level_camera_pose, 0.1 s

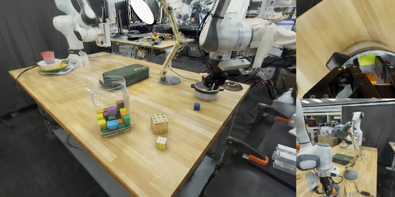R 319 353 699, -1 100 0, -95 -1 -30, 33. Camera 395, -1 49 87, 100 2 0
R580588425499600500405499470033

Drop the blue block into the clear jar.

R580582424499600500405499470034
